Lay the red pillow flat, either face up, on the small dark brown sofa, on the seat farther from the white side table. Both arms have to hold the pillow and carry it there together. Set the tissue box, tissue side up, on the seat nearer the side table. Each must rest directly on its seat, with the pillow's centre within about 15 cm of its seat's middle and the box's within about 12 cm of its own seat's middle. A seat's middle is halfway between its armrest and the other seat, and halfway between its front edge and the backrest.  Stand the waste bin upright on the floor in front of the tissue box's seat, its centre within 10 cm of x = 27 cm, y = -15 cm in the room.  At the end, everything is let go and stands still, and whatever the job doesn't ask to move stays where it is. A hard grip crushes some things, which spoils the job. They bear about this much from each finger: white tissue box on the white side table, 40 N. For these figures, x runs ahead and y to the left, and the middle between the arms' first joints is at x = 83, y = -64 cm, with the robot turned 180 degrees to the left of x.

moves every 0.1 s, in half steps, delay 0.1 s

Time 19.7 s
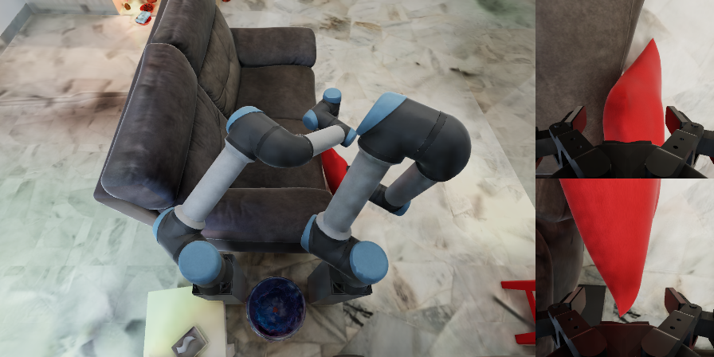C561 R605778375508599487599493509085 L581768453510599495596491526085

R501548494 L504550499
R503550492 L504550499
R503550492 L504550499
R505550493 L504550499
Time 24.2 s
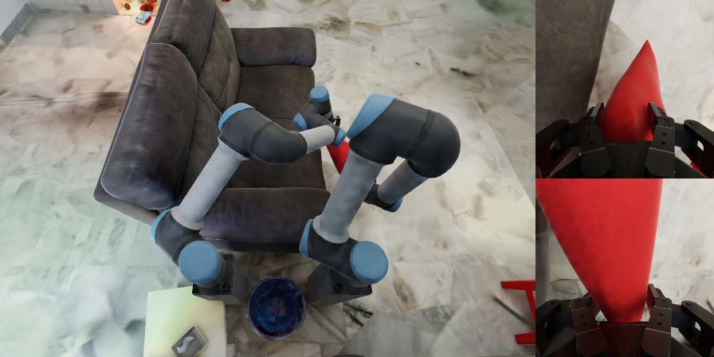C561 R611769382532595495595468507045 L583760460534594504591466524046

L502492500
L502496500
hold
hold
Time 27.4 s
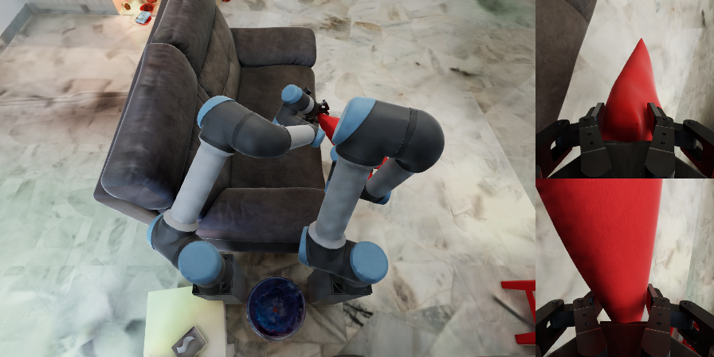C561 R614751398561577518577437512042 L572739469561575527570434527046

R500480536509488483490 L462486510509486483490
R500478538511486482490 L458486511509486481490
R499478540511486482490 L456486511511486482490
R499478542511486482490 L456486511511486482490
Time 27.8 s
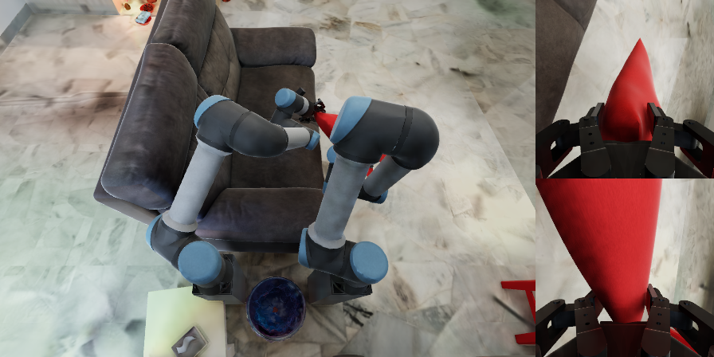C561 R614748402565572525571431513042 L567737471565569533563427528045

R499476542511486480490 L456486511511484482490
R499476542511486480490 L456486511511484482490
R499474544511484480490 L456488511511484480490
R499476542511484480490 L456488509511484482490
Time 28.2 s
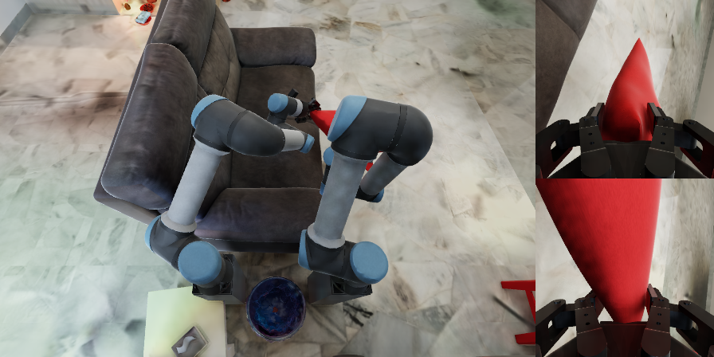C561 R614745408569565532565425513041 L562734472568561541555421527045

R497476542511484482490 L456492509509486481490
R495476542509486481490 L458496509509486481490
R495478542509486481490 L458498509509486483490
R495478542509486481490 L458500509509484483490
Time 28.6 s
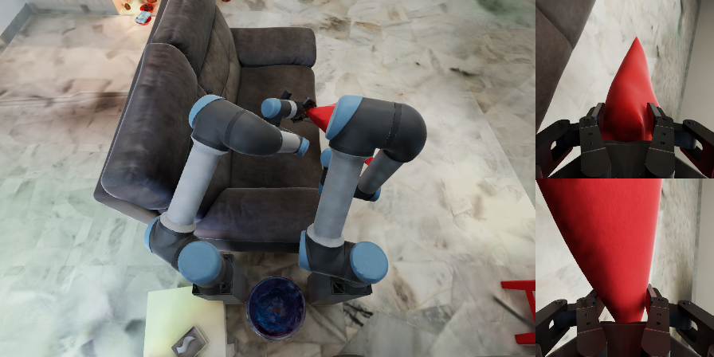C561 R614741413572557539557419513040 L557731473570553547547416526045

R495478542509486481490 L458502509509484483490
R494482536508488485490 L464504508508486485490
R494484536506488487490 L464506508506486487490
R492484537506488487490 L464506508506486487490
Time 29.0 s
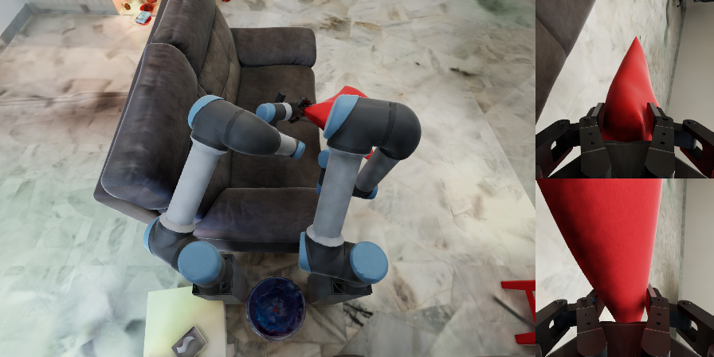C561 R613738418573550546551415513040 L553730474571546554539411525045

R492484539506486487490 L464508508506486489490
R491484543508486487490 L462508510506486489490
R491484543508484487490 L462508510506486489490
R491484545508484487490 L460508512508484487490
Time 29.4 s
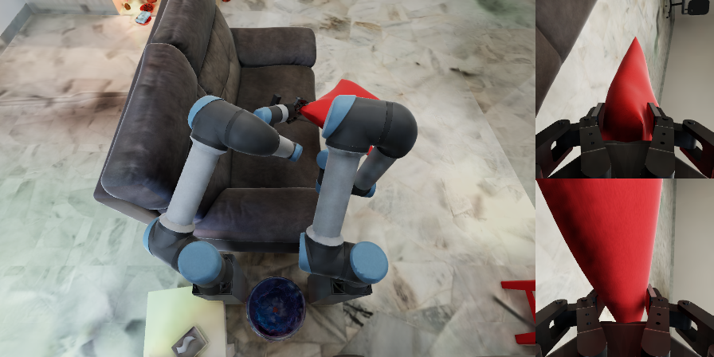C561 R613735422573545551545412512040 L549729476570541559533409524045

R492488537506486489490 L466508509506486491490
R490490539506488491490 L466510509506486491490
R490490539504488490490 L466510509505486493490
R489492543503486492490 L464510510505486493490
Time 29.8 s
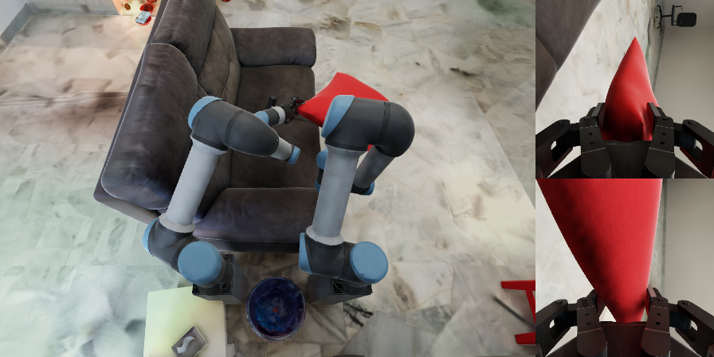C561 R612733427572540557540409512040 L545728477568536564527407523045

R487492544503486492490 L464512510503486492490
R486492546505484493490 L462512512503486492490
R486490546506484491490 L462512512504484490490
R486490548506484491490 L462512512506484491490
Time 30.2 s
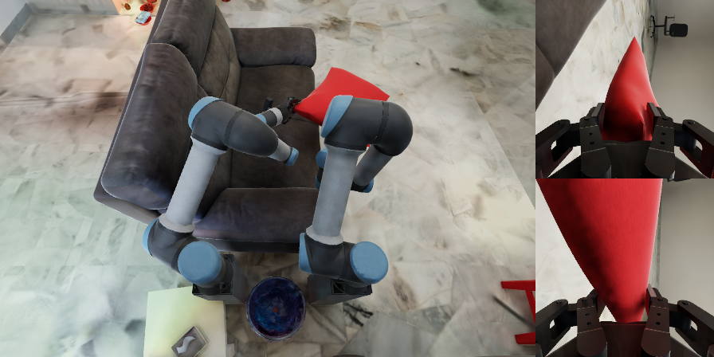C561 R611731433570536561536408512040 L541727478566532568522405522045

R487492542505486493490 L466512511503486492490
R487494542503486492490 L466512511503486494490
R487496542503488494490 L468512511503486494490
R485496544503486494490 L466512511503486494490
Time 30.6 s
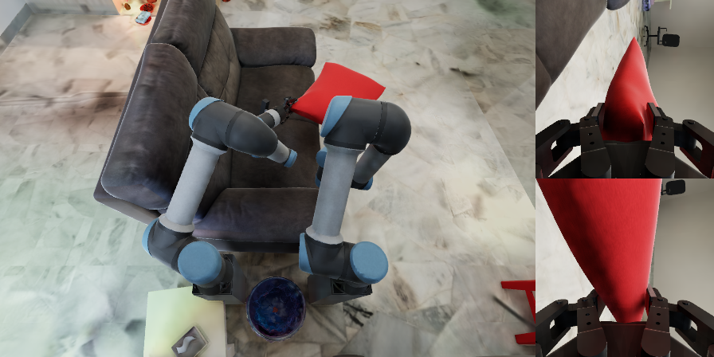C561 R609729438568532566533406512040 L537727479563528573518404521045

R484498546503486494490 L466514511503486494490
R484498548503486494490 L466514511503484496490
R484498548503486494490 L464514510503484496490
R484498548503486494490 L464514510503484496490
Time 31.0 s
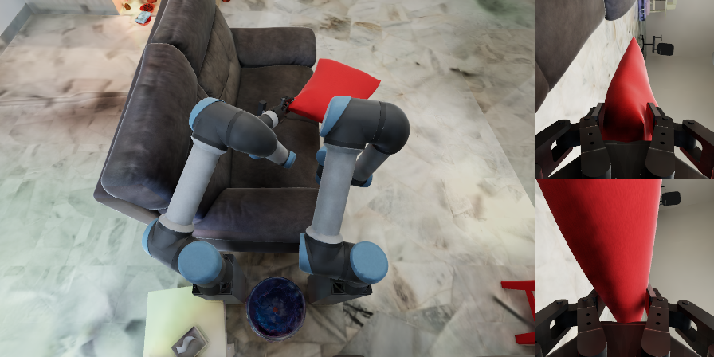C561 R608728443565529570530405512040 L533727481559525577514403520045

R482498548503484494490 L464514510503484496490
R486500538501488496490 L472514510501488496490
R486500538501488496490 L472514510501488496490
R485502540500488498490 L472514510500488498490
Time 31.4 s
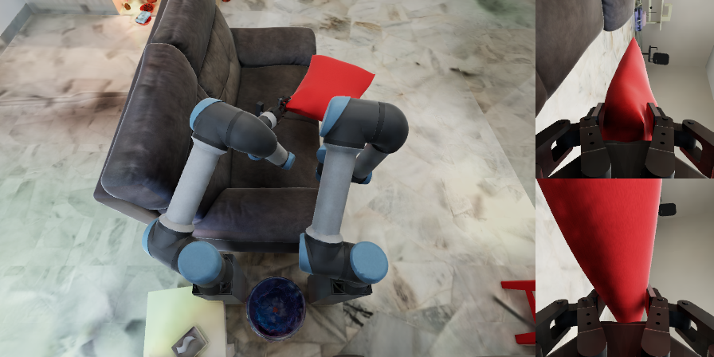C561 R606727449561527574527404512040 L530727482555523580511403520044

R483502542500488498490 L470514509500488498490
R482504546500486498490 L470514511500486498490
R482504548500486498490 L468516511500486498490
R482504548500486498490 L468516511500486498490
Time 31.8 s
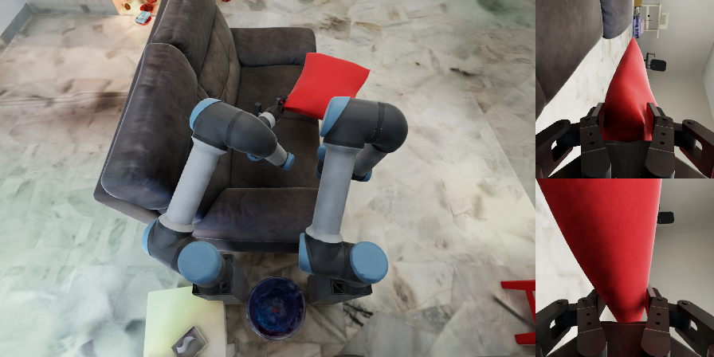C561 R605726454558525577525404512040 L527727483552521583509402519044

R482504548500486498490 L468516511500484498490
R482504548500486498490 L468516511500484498490
R486506538500488498490 L474516508500488498490
R486506538500488498490 L474516508500488500490
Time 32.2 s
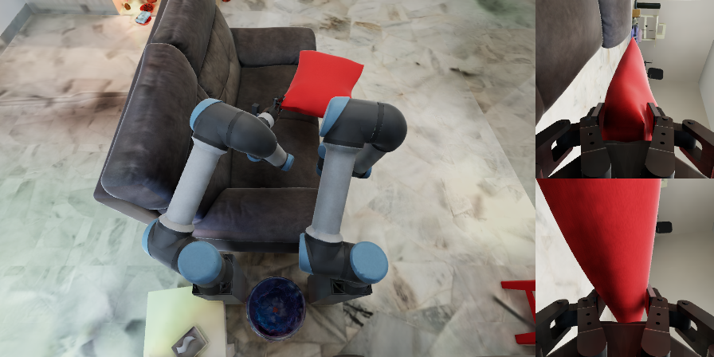C561 R603726459554524581524404513039 L523727484547520586507402519044

R485508540500488498490 L474516508500488500490
R483508542498488500490 L474516508500488500490
R482510546498486500490 L472516508500486500490
R482510546498486500490 L472516510500486500490
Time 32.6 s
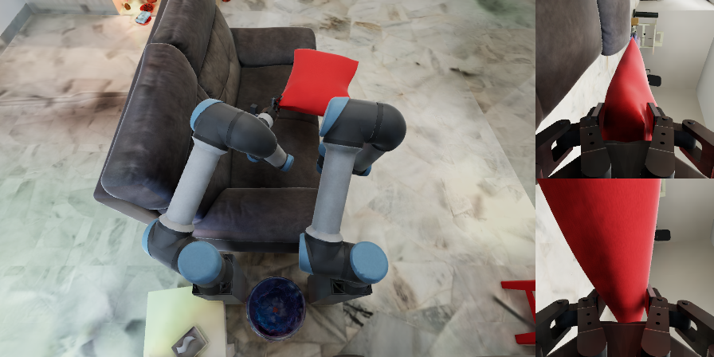C561 R601726464550523583522403513039 L520727485543519588506402519044

R482510548498486500490 L472516510498486500490
R482510548498486500490 L472516510498486500490
R482510548498486500490 L472516510498486500490
R486510538498490500490 L479516507498488500490
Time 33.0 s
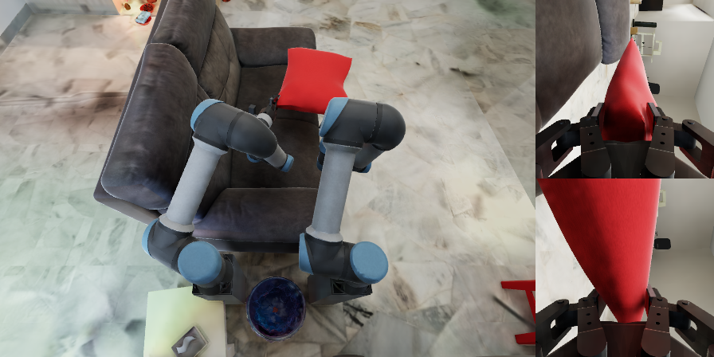C561 R599726470545523586521403514039 L517727487538519590504402519044

R486510538498490500490 L479516507498488500490
R486512538498490500490 L479516507498488500490
R483512542498488500490 L479518507498488500490
R481514543498488500490 L476518508498488502490
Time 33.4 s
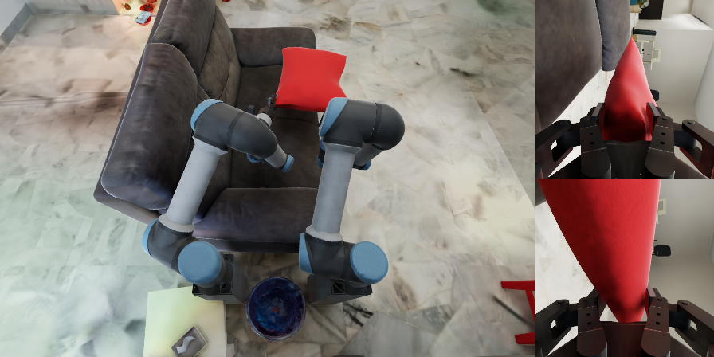C561 R597726474542523588520403515039 L515728488534519592503402519044

R480514545498488500490 L476518508498488502490
R480514545498488500490 L476518510500486502490
R480514545498486500490 L476518510498486502490
R480514547498486500490 L476518510498486502490
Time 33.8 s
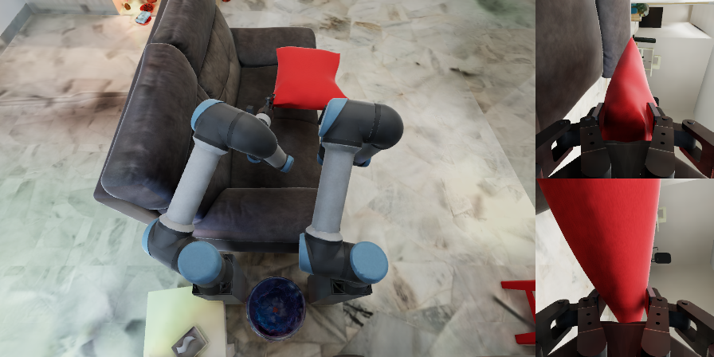C561 R595726480537523590519403516039 L512728489530519594502402519044

R484512538498488500490 L480516509498488500490
R484514536498490500490 L482518509498490500490
R484516536496490501490 L482520509498490500490
R483518540496490501490 L482520509498488502490
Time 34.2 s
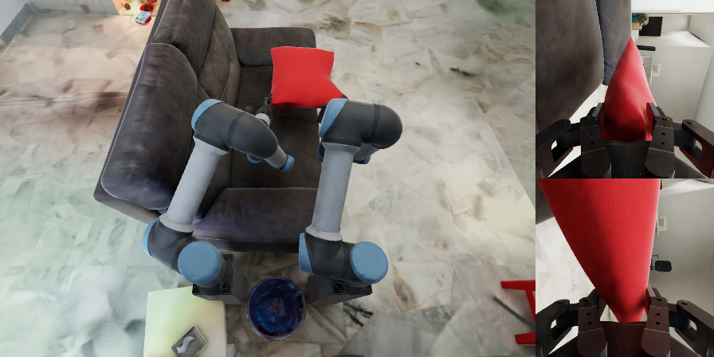C561 R592727485533523592518403517039 L509729490525519595501402520044

R481520541496488501490 L480522511498488502490
R481520543496488499490 L480522511498486502490
R478520545496488499490 L480522511498486502490
R478520545496488499490 L480522511498486500490
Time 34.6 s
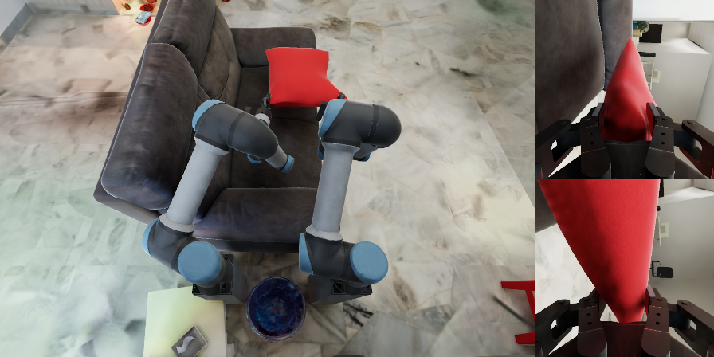C561 R590728490529524593518403519039 L507730491521520596501402520044

R478520545496488499490 L478522511498488500490
R482518536498490500490 L482520509498490500490
R482522534496490499490 L484522510498490500490
R482524534496490501490 L484524510496490501490
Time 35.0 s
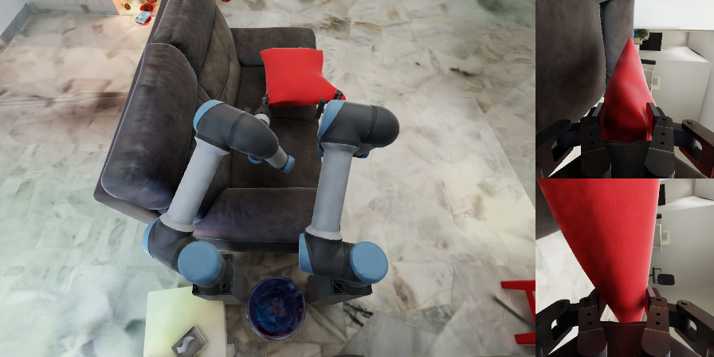C561 R588729494525524594517404520039 L505731492517520596500402521044

R480526537496490501490 L484528512496490501490
R479530539496490501490 L482530511496488501490
R479530541496490499490 L482530511496488501490
R477530541494490499490 L482532511496488499490
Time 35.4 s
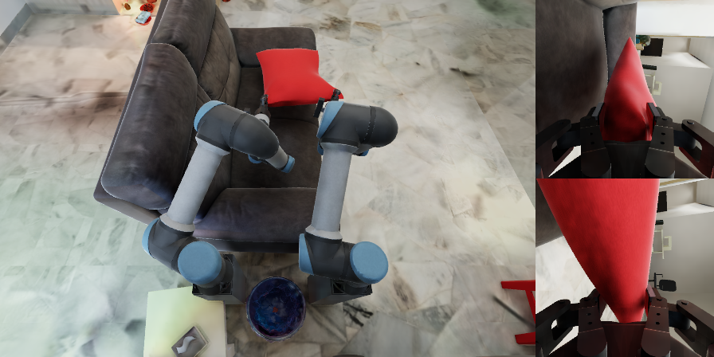C561 R586731499521525595516404522039 L503733493513522597499402522044

R477530541494488499490 L482532511496488499490
R479530541494488499490 L482532511496488499490
R482526534496490499490 L486526510496490501490
R483530532494492501490 L486530510494492501490
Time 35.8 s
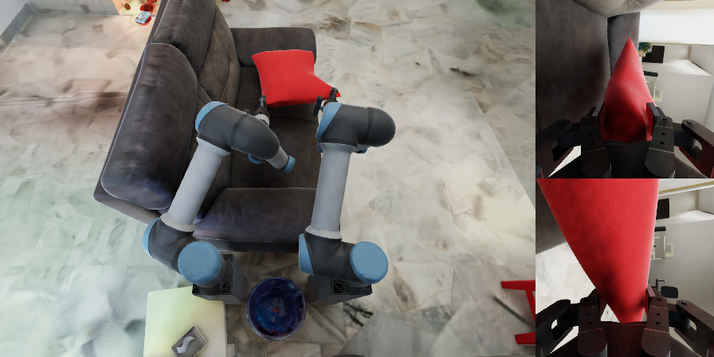C561 R584733504517526595515404524039 L501736494509523597497403523044

R483534530494492501490 L486534510494492501490
R483540530492492501490 L486538510494492501490
R483542532492492499490 L486542512494492499490
R481544531492492499490 L486544512494490499490
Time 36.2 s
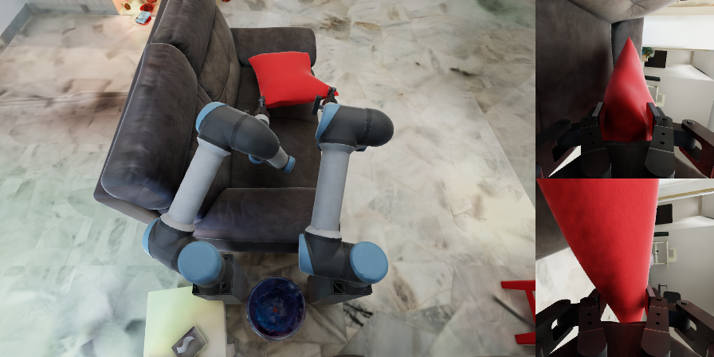C561 R582736508514528595514405526038 L500738495506525597497403525044

R480544533492492499490 L486544512492490499490
R480546533492492499490 L486544512492490501490
R480546533492492501490 L484544512492490501490
R484538526494494501490 L486538510494492501490
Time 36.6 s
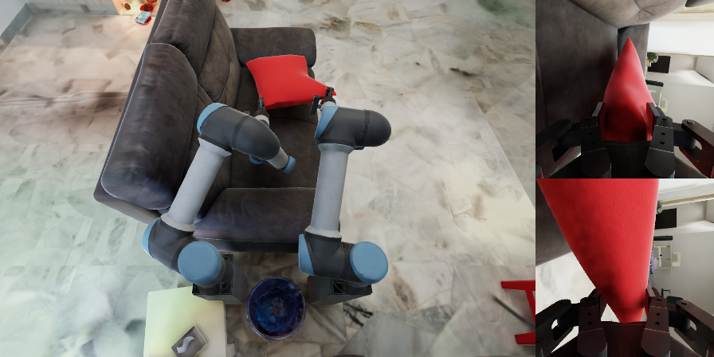C561 R581739512511530595512405529038 L498742497503527596495404527044

R484544522492494501490 L488542510494494501490
R485550518490494500490 L489548508492496501490
R485558516488496498490 L489554508492496501490
R486564514488496498490 L489560508490496500490
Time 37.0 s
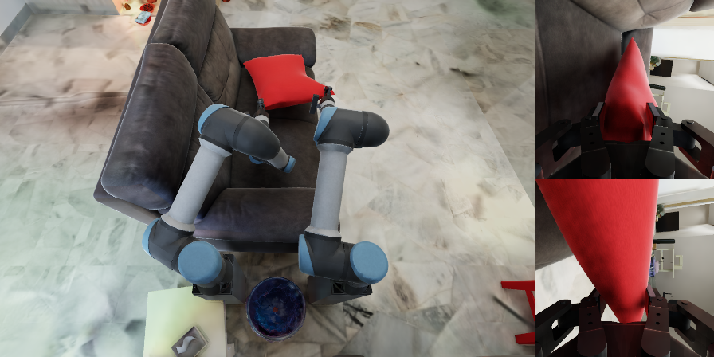C561 R580742515510532594512405530039 L497745498501529596495404529043

R486568514486496498490 L489562508490496498490
R486572514486496500490 L489564508488496498490
R486574514486496500490 L490564509488496498490
R484574514486496500490 L490564509488496500490
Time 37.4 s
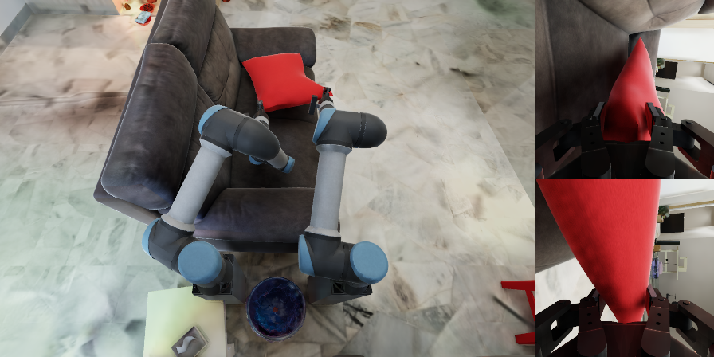C561 R579747517509535593511406534041 L497750499500532595493406532042

R486564510488496500490 L491554507490496500490
R487562506488496500490 L493554505492498501490
R487562504488496500490 L493554505492498501490
R488556502490498500490 L493548503492498501490
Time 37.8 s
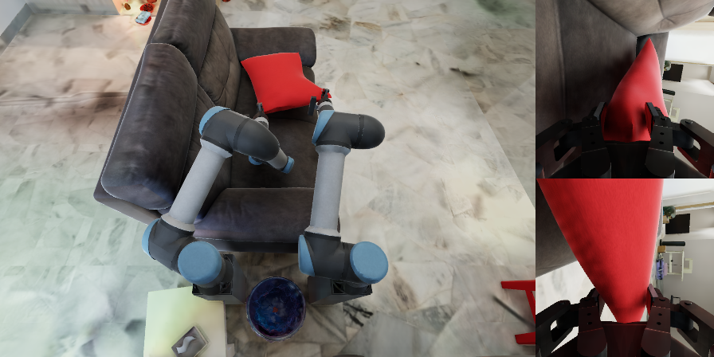C561 R578751519509537592510407536043 L496755500500535594493407535041

R488550500490498500490 L496542501492498501490
R488542498492498501540 L496534501494498501540
R488536496492498501540 L496528499496500501540
R489532494494498501540 L496524499496500501540
